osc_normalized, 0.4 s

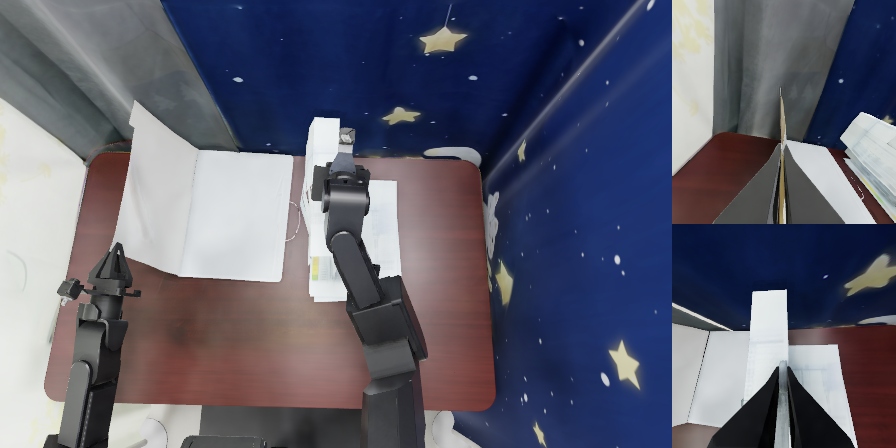R 561 -111 233, 64 11 -76, 0 -99 -14, 9. L 397 311 206, 100 -6 7, -8 -96 26, 2. Camera 211 -120 1078, 27 1 -96, 3 -100 0

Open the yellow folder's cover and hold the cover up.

[0.031, 0.065, 0.041, 0.000, 0.000, 0.000, 0.91, 0.000, -0.002, 0.005, 0.000, 0.000, 0.000, 1.00]
